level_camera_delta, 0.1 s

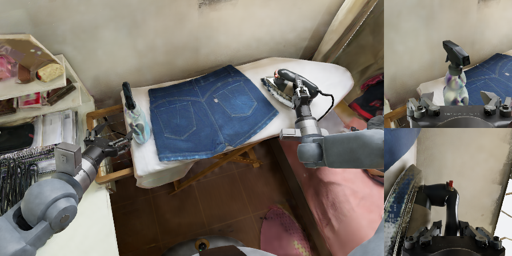R 387 788 575, -1 1 100, -11 -99 1, 28. L -211 672 322, 22 53 82, 97 0 -26, 82. Camera 891, 0 90 43, 100 0 0

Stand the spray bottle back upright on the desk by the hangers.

R509485507504501500472 L500500500500500500499
